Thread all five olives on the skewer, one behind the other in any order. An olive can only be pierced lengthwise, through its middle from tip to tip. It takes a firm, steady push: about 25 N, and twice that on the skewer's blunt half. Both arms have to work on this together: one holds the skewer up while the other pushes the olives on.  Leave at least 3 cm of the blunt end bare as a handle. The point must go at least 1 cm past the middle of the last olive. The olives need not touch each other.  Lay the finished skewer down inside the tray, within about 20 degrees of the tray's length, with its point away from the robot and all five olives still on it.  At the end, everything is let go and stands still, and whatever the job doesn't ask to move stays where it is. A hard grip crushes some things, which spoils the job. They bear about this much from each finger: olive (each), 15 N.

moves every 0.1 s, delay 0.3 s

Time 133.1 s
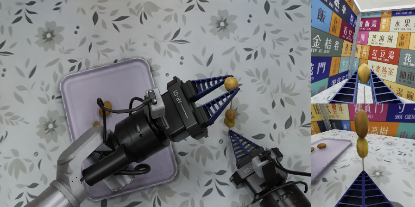C574 R541774313448519584585499553002e594715203 L536714323582459540536482409024e436721247

L501507499
L501507499
L500504499
L500504499
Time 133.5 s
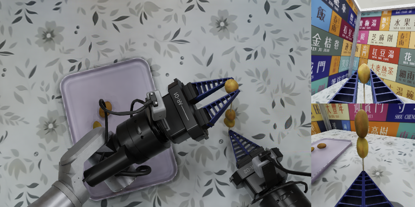C574 R541774313448519584585499553002e594715203 L536717322582459540536482408024e437721247

L500506499
L501508499
L501507499499500501500
L501506499e497498503
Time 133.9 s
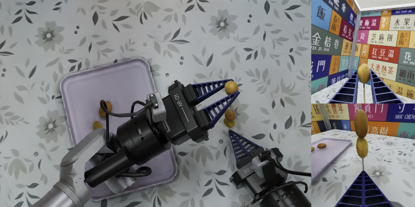C574 R541774313448519584585499553002e594715203 L536718322582458540536482408024e438721247

L500507499
L500508499
L500509499499500502500
R500498501 L501509500
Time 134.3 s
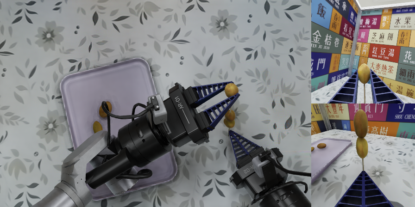C574 R541774313449519584585499553002e594715203 L537720322581459541536481409024e438721247

R499498501 L501510499
R499498501 L500512499
R499497501 L500500500500500500500
R499497501 L500500500
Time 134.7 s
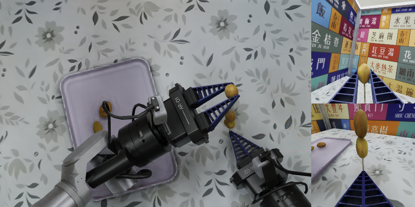C574 R541774312449520584585499552002e594715203 L537721322582459540536481408024e439721248

R499498501
L499504500
L499504500
L499499502500500500514
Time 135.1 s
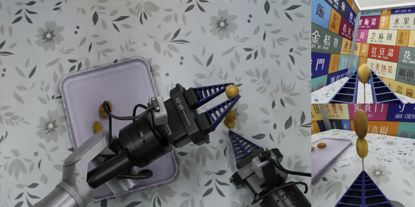C574 R541774312449519584585500553002e594715203 L537721321581458540535482408024e439721248

L500494503500500500506
R501502500 L501490505497501506500
R501503499 L502486506495502512500
R501503499 L503481505495503515500
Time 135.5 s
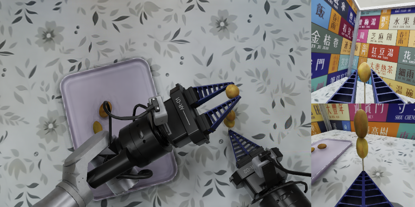C574 R541773313448518584585499553002e594715203 L537721321582458540535482408031e438720248

R501502499 L505481504495504515500
R501502499 L504488500495504514495
L502495498495504515495
L501499497494504515490
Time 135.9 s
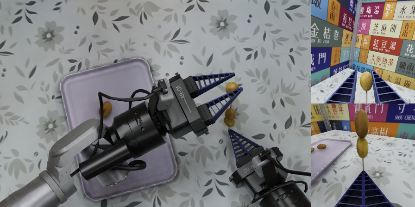C574 R541773313448519584585499553002e594716203 L538717325588477541537480409031e427714253

L501497498495503515490
L501498498497502509490
L501497498500501502491
L500505498500500500492
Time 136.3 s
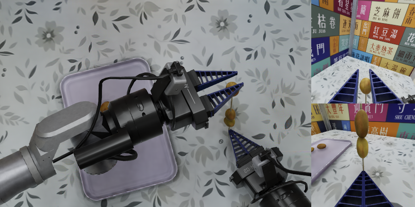C574 R541773313448519584585499553002e594716203 L538715325593501537537480409021e418701263

L500508499
L500511499499500501500
L499513499
L498514498498500502500
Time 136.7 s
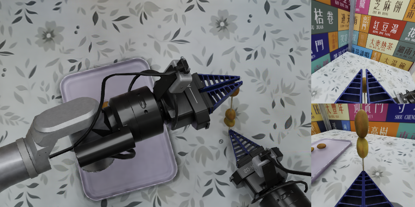C574 R541774313449519584585499553002e594716203 L538715324593505536537481409009e416696267

R499497501 L497516498498499502500
R498496502 L497515498498499502500
R498495502 L497514499498499502500
R497494502 L497513499498499502500
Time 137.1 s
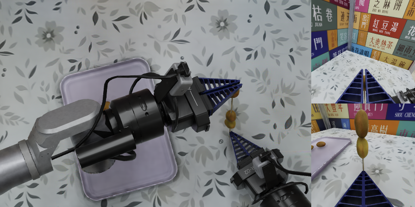C574 R542775312449521583585499552002e594715203 L539718323593506536536481409007e417697266

R497494502 L497513499498499502500
R498495502 L497513499
R498495502 L497513499
R498496502 L498514499
R498496502 L498514499
R499497501 L497514499499499503500
R499497501 L496514499499499503500
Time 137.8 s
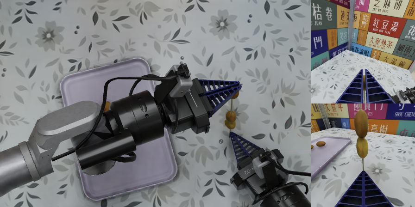C574 R542775312449521583585500552002e594715203 L539719323593506536536480409007e417698266

R499498501 L497515499499499503500
L497515499498499503500
L497515499498499503500
L497516499498499503500
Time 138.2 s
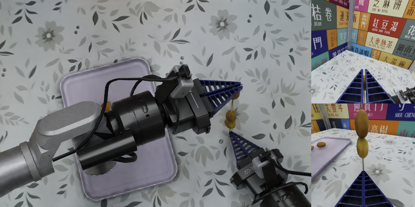C574 R542775312449520584585500552002e594715203 L539719323593506536536481409007e417698266

L497515498498499503500
L497516498499499503500
L497516498499499502500
L497516498498499502500
L496515500498498503500
L497515500498498503500
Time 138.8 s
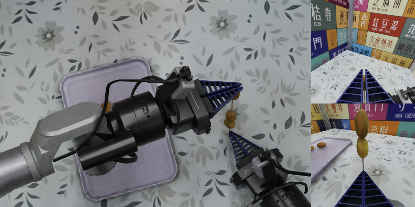C574 R541774312449520584585500552002e594715203 L539720322593506535536482408007e417698266

L497515499498499503500
L497515499498499503500
L497515499499499503500
L497516499499499503500
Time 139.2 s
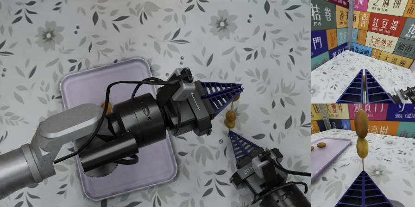C574 R541774312449520584585500552002e594715203 L540720322593506536536482409007e417699266

L497516499498499503500
L496516499498499503500
L496516499498499503500
L497516499498499503500
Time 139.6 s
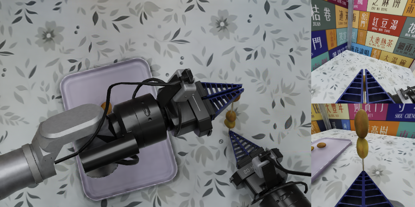C574 R541774312449520584585500552002e594715203 L540720322593507536536483408007e418699265

R501502500 L497517499498498502500
R501504500 L496519499498498502500
R501505500 L495521500498499503500
R500505500 L495520501498499503500
R501505500 L496521500498499503500
R501505500 L496521500498499503500
R501506500 L496521499498498503500
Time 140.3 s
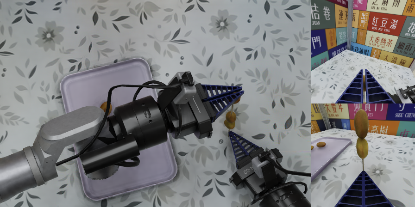C574 R541775312449520584585500552002e593716203 L540722321593506536536483408007e418700265

R501506500 L496522499498498503500
R501504500 L495521500498499503500
L495519500498499503500
L495520500498498503500
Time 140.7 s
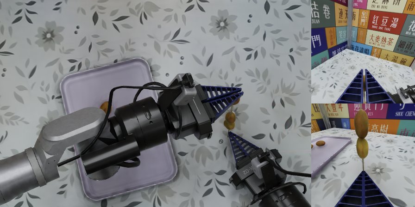C574 R541777312449520584585500552002e593716204 L540724321593506536536484408007e419701264

L495521499497498503500
L494521499497498504500
L494522499497499504500
L494522499497499504500
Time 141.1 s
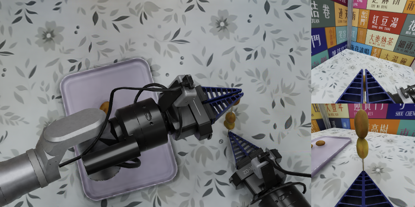C574 R541777313449519584585500553002e592717204 L541725321593506536536484408007e419702264

R503507496 L496510501
R503509495 L498506501
R502507496 L498507500
R502505497 L498506500
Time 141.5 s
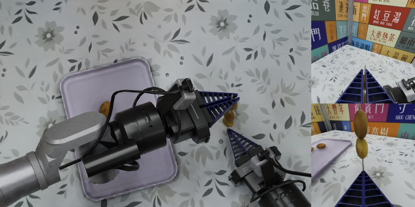C574 R541775314448517584585499553002e592717205 L539731321593510536537483409007e419703263

R501504498 L499504500
R501502499 L499503500
L499503500
L499503501
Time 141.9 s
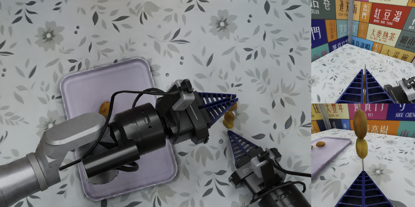C574 R541777313448519584585499553002e592717204 L539732320593511536538482409007e419703263

L499503501
L499503500
L499503500
L499503500
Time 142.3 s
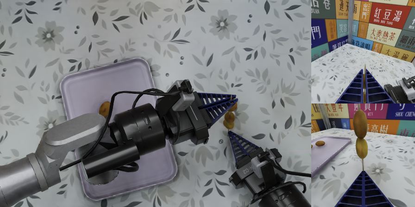C574 R541777313449519584585499552002e592717204 L539733320593511536538482409007e419703262

L499503500
L499504500
L500504500
L500504500
L499505500
L499502500
L500500501500500500500
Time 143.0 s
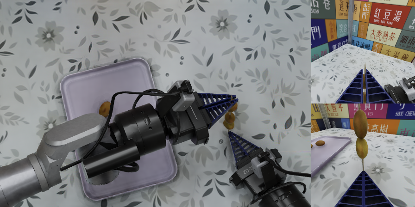C574 R541777313449519584585500552002e592717204 L539733320593510536538483409007e420704262

L500499501
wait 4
L501503500
L501507499501500499500
L502511499
L501514498
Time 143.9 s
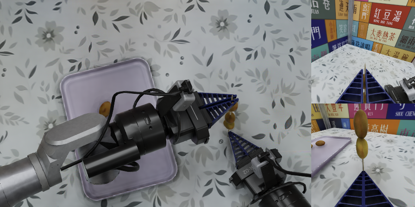C574 R541777313449519584585500552002e592717204 L539733321593510536537483409007e420704262

L501517498500499501500
L500520497500499501500
L499523497
L497526497499499502500
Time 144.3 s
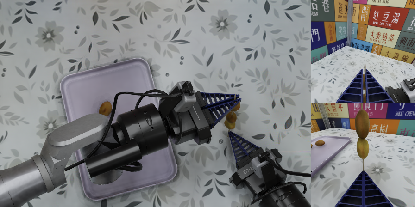C574 R542777313449519584585499552002e592717204 L541733321593506536536484408007e422706261

L495527497498499503500
L496522496498499503500
L499512498
L499515497
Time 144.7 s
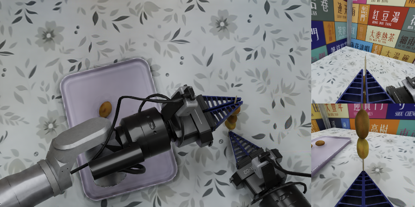C574 R542777313449519584585499552002e592717204 L542736320593505536536485408006e425709259

L498516497498500502500
L498514497
L498516496498500503500
L497518496498499503500
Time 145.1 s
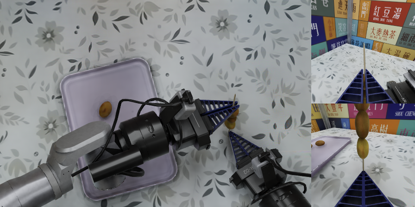C574 R542777313449519584585499552002e592717204 L541742320593506537537484408006e425711258

L497520496498499503500
L496521496498499504500
L495520496498499504500
L495520496498499504500
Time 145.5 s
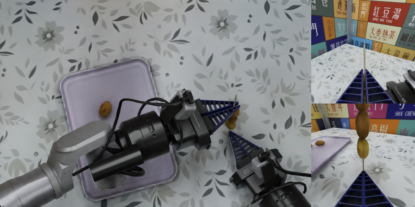C574 R542777313449519584585499552002e592717204 L542742319593506536536484408006e426711258

L495520496498499504500
L495520496498499504500
L495520496498499504500
L495520496498499504500
L495520496498499504500
L495520496498499504500
L496513498499499503500
L498505500500500502500
R499496500 L498497500500500501500
R499493500 L499488501
R500490500 L491486497500500500514
R502491499 L482487492501500499514
R504498498 L476494496497494501523
